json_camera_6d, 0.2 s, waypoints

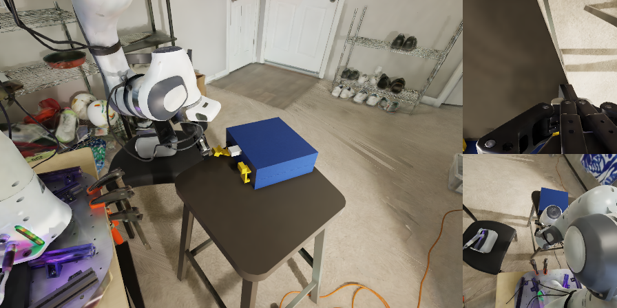R -84 7 752, 18 71 68, -38 -59 71, 0. Camera 441, 3 -77 -64
{"arm": {"position": [-0.084, 0.007, 0.752], "rotation": [-0.906, 0.388, -0.169, -0.385, -0.588, 0.711], "gripper": 0.000}}

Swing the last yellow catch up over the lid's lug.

{"arm": {"position": [-0.085, 0.005, 0.751], "rotation": [-0.906, 0.387, -0.172, -0.387, -0.591, 0.708], "gripper": 0.000}}
